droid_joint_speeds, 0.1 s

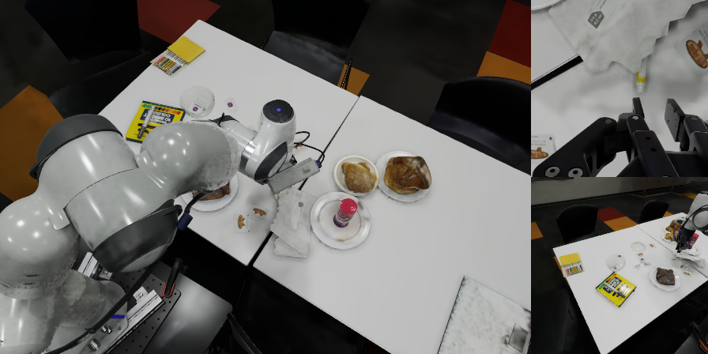R joints -51 31 29 -119 -25 145 -63, 541 -215 92, 0 0 -100, -84 55 0, 28. Camera 101 -429 1072, 40 22 -89, 50 -87 1

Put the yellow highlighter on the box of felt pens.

[0.15, 0.15, -0.18, 0.05, -0.06, 0.12, 0.03, 0.68]
